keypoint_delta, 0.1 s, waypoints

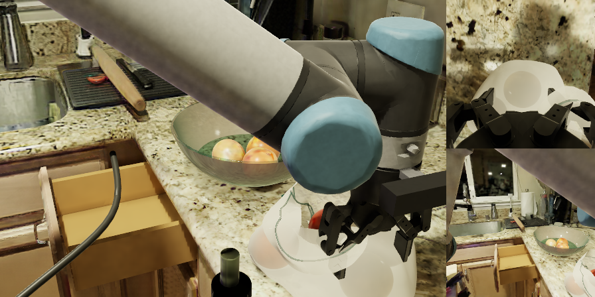R 185 430 517, 0 100 0, -94 0 -34, 85. Camera 488, 0 46 89, 100 0 0

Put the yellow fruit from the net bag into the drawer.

R500522500504500502496500498
